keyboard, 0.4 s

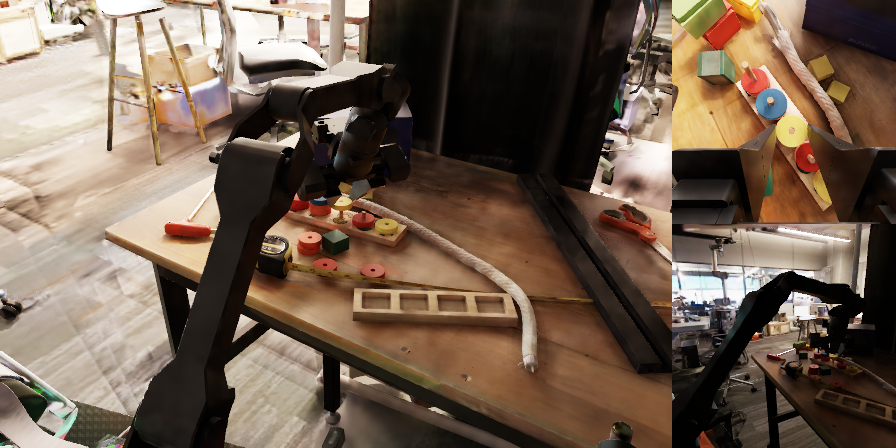R 9 470 906, -20 88 42, 90 0 43, 33. Camera 519, 0 50 87, 100 0 0

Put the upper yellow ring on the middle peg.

> f6 s1 x7
